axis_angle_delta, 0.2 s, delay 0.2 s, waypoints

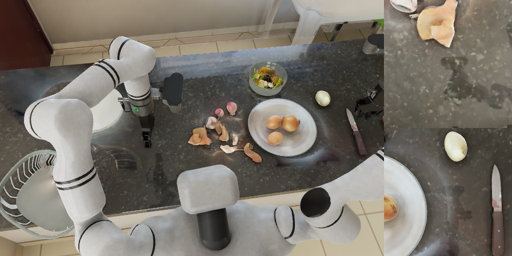R 273 -478 163, 0 -1 -100, -12 -99 1, 20. L 325 132 101, 0 0 -100, -98 19 0, 61. Camera -137 69 883, 52 -7 -85, -13 -99 0

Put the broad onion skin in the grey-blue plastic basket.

right position: 0.1 0.0 0.0; rotation: 0.58 -0.75 0.32 0.3; gripper: 2.0
left position: 1.9 -6.2 0.0; rotation: 0.47 0.01 -0.88 1.0; gripper: 6.2
